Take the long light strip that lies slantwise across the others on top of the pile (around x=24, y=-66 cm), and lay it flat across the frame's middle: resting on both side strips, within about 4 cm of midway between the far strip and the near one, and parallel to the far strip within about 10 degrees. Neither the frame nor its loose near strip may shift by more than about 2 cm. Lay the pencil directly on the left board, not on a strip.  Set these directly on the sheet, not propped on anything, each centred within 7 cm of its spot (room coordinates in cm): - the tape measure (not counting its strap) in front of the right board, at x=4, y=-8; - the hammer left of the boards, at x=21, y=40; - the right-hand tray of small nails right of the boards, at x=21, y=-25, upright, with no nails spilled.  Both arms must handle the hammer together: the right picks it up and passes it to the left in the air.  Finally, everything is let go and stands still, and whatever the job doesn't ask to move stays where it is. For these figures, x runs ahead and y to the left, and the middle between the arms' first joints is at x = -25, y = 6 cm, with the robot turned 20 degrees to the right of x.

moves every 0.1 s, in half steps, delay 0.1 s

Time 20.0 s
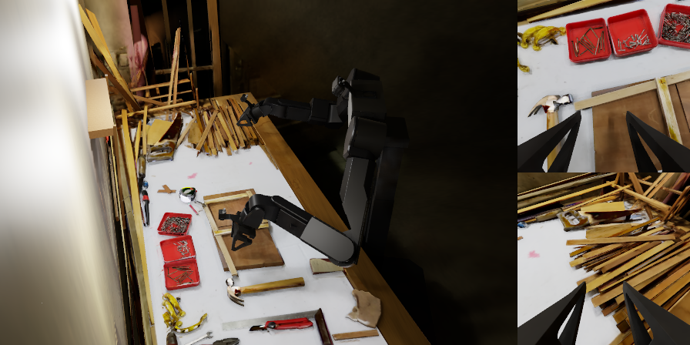C534 R474770756421558518523500597053e590750751 L474779561451587497496501600066e557749518

L447502632504516502506e407518570
L447502632504514502509e408510574
L448500627501514502506
L449500631501516502508
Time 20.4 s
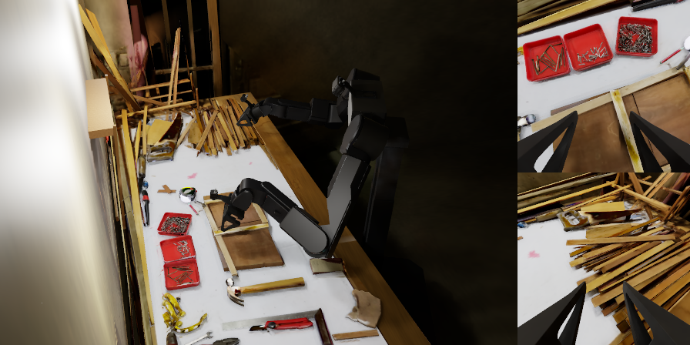C534 R474770756421558518523500597053e590750751 L464778586449586504506499600076e541753533

L450502630500514500506
L448500627500514500509
L448498629501514502506
L448498627500514503509e431480596
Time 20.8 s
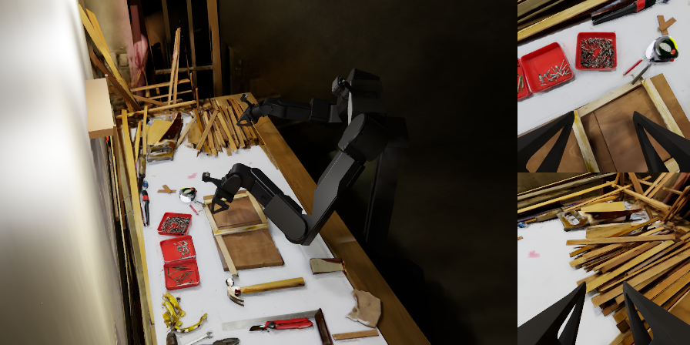C534 R474770756421558518523500597053e590750751 L454778612448585510516498599086e527753551

L449500628498514501506e435474598
L448498627497514500509
L449500628500512500506
L453514610499510498506
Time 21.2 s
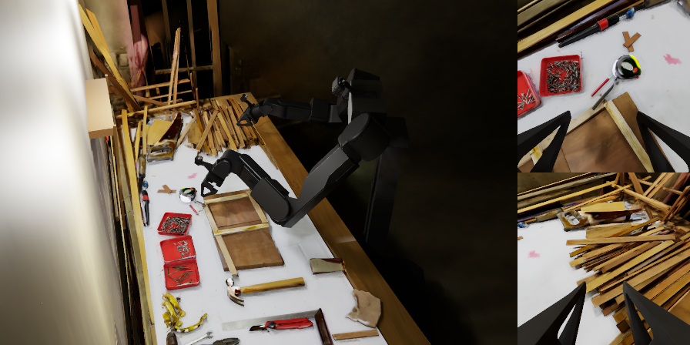C534 R474770756421558518523500597053e590750751 L445777634447584514525499597095e517750567

L452528590497508497500
L462538549
L474542519
L487530503
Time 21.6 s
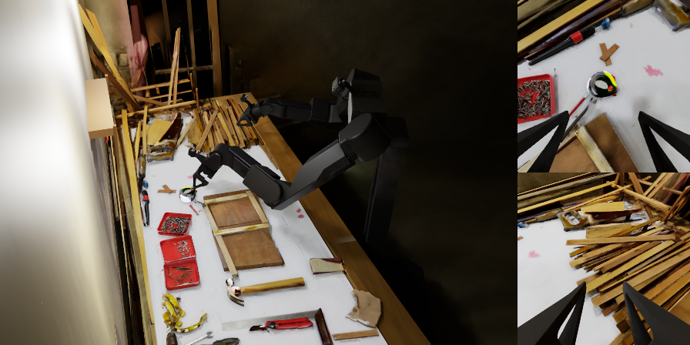C534 R474770756421558518523500597053e590750751 L437781649448583517531499595099e512746583

L496512501
L499494511
L498492514
L500492513
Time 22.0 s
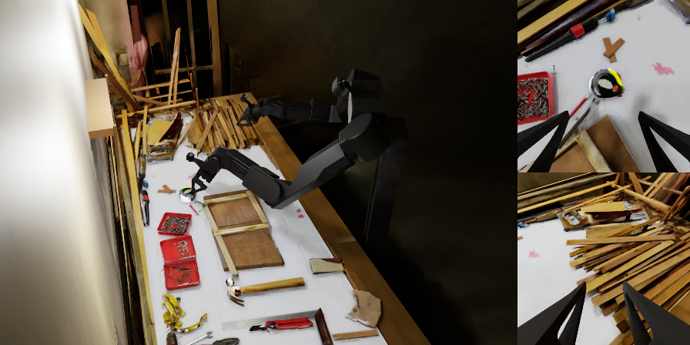C534 R474770756421558518523500597053e590750751 L436784648449584515529501596099e512746584

L500492513
L499492511
L499496506
hold
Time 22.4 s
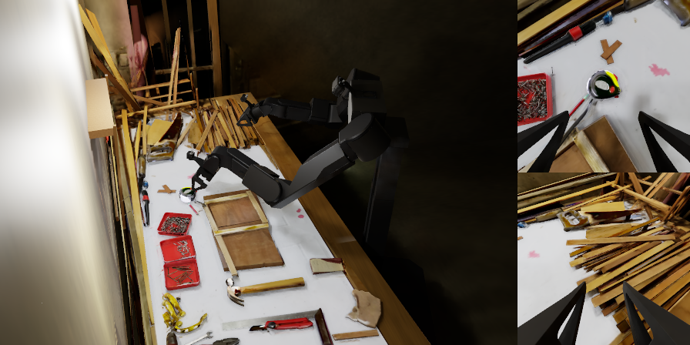C534 R474770756421558518523500597053e590750751 L436783650449584516530500595099e511745584

hold
hold
L490516500
L480532503
L471550505
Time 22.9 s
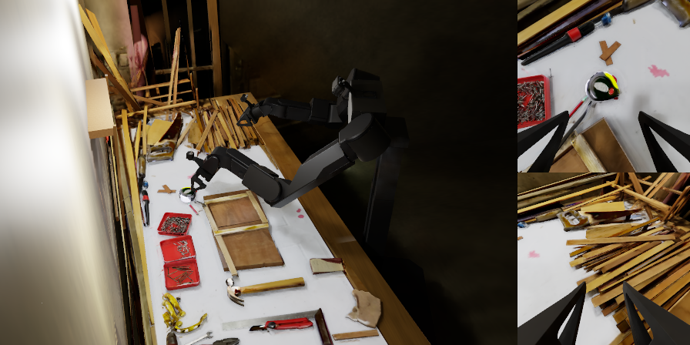C534 R474770756421558518523500597053e590750751 L434786650448584517531500595099e511744587

L465558505
L466562502
L466562496497496497500
L475552492496496495500
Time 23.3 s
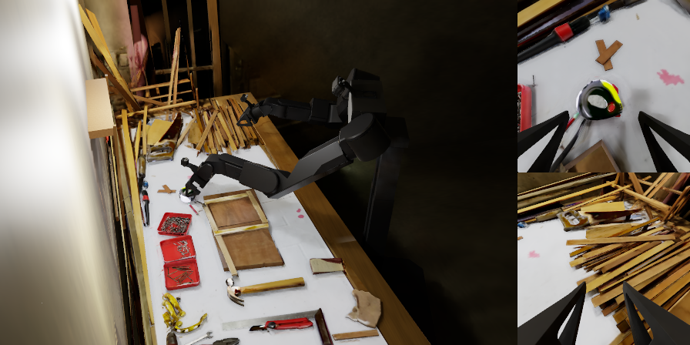C534 R474770756421558518523500597053e590750751 L427795653447583519532499595099e509741594

L484540490496494495500
L492522491497496497460
L499510493497498497460
L500502497500500500466
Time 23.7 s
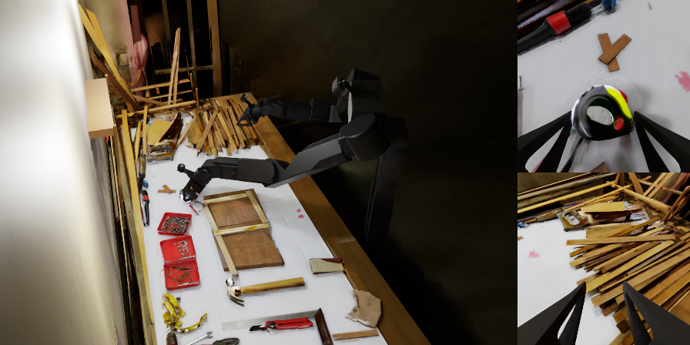C534 R474770756421558518523500597053e590750751 L424801653448584517530500595078e507736600

L500502497500500500473
L500502497500500500473
L500502497500500500473
L500490497
L502476499
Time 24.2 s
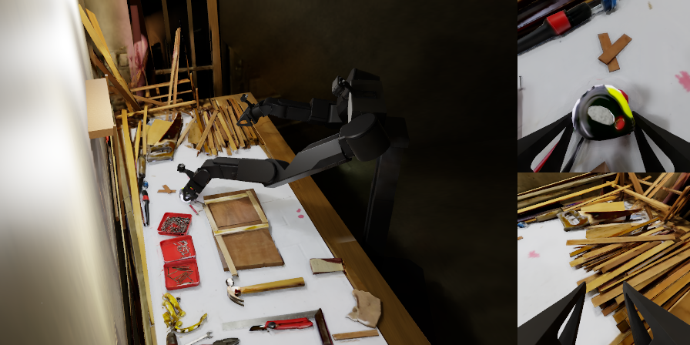C534 R474770756421558518523500597053e590750751 L425801653449584516530500595078e507736600

L503450503
L503436497
L509432498501502507490
L519432508501502507490
